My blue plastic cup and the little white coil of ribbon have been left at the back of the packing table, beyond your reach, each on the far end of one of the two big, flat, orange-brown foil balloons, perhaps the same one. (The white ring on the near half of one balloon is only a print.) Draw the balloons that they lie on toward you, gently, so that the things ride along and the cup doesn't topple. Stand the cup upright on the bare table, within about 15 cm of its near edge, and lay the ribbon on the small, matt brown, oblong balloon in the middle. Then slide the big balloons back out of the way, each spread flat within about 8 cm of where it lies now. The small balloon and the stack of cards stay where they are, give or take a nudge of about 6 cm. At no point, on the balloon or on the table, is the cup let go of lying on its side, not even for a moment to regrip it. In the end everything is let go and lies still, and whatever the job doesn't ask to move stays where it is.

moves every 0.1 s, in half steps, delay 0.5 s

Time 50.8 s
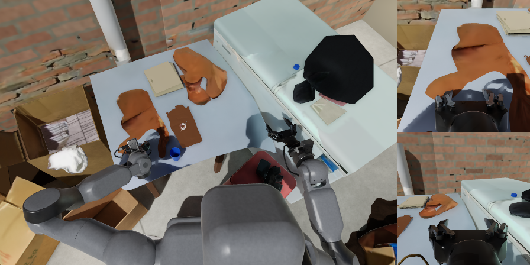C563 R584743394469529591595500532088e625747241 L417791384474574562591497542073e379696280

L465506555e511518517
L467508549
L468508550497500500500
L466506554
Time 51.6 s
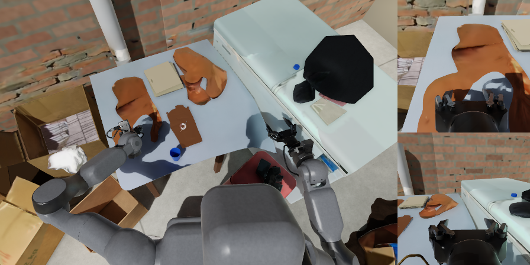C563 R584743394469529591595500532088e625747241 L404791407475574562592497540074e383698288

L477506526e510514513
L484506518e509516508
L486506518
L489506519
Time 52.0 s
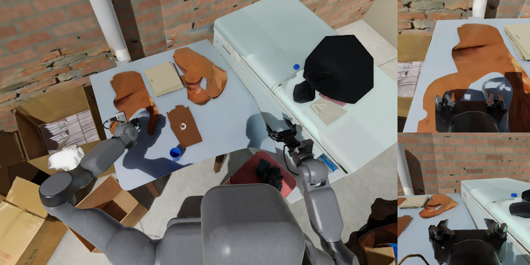C563 R584743394469529591595500532088e625747241 L399791418476575562592497539074e385699293

L491506515
L491506512
L495506507
L495506507
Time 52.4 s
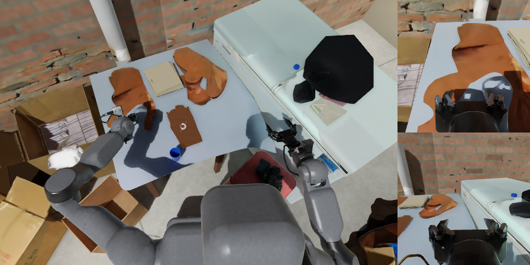C563 R584743394469529591595500532088e625747241 L395791424476575562592497539074e388701296

L493506508500502500500
L493506508
L495506504
L499506498
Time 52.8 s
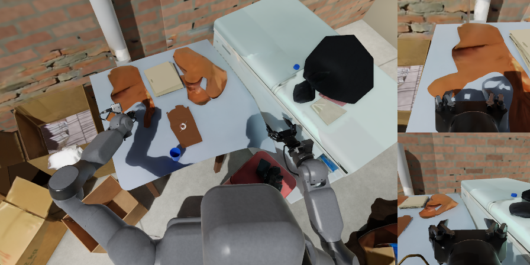C563 R584743394469529591595500532088e625747241 L393791427476575562592497539074e389702298

L500506497
L500506497
L500506497
L502506496
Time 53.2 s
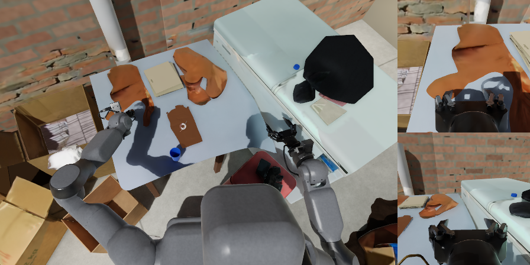C563 R584743394469529591595500532088e625747241 L392791429476574563592497539074e390702299

L502506496
L502506496
L502506496
L502488496
L500470497
L502434493
L505404493
L520396477
L531402455
L540410441
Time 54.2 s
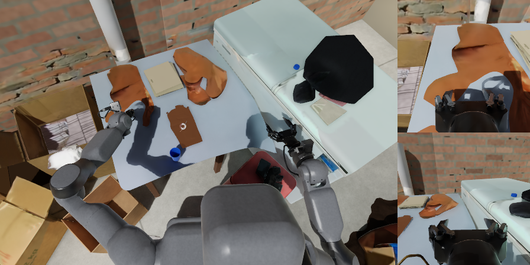C563 R584743394469529591595500532088e625747241 L392790428476575561592498539074e389700298

L542410440
L541416445
L536422449
L529442465
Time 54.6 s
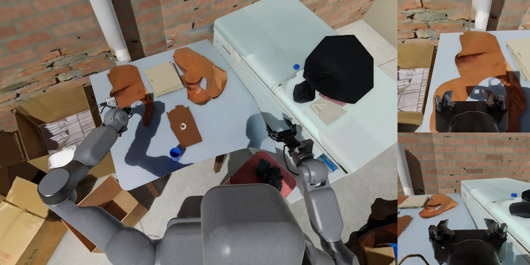C563 R584743394469529591595500532088e625747241 L394774421475576561592498540074e384695292

L520458480
L511476491
L504484499
L501490502
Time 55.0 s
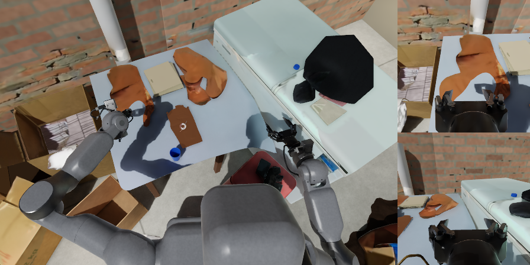C563 R584743394469529591595500532088e625747241 L400759408476576561592498539074e380690282

L500490503
L501490504
L501492502
L501494502
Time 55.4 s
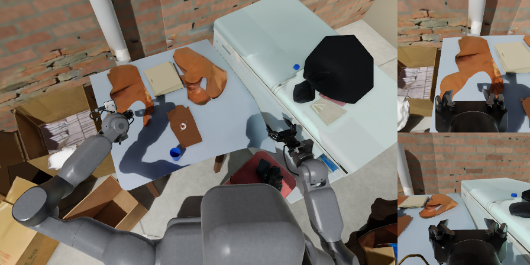C563 R584743394469529591595500532088e625747241 L402755405476575561592498539074e378689279

hold
hold
hold
hold
hold
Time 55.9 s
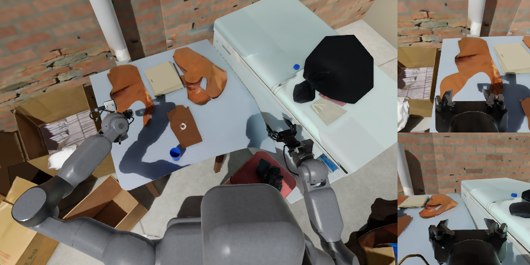C563 R584743394469529591595500532088e625747241 L402754406476575562592497538074e378689279

hold
hold
hold
hold
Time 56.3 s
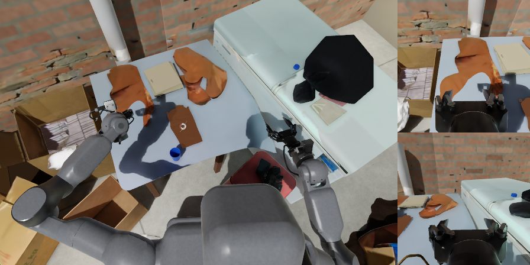C563 R584743394469529591595500532088e625747241 L402754406476575562592497538074e378689279

hold
hold
hold
hold
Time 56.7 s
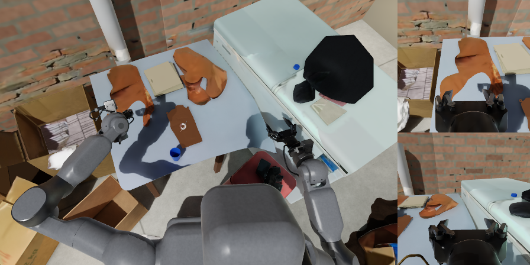C563 R584743394469529591595500532088e625747241 L402754406476575562592497538074e378689279

hold
hold
hold
hold
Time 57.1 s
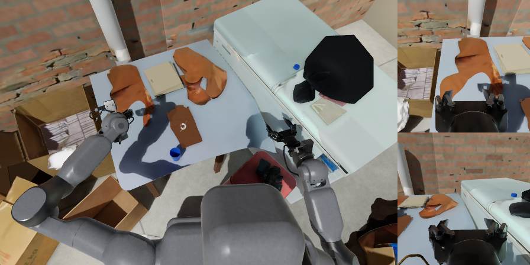C563 R584743394469529591595500532088e625747241 L402754406476575562592497538074e378689279

done
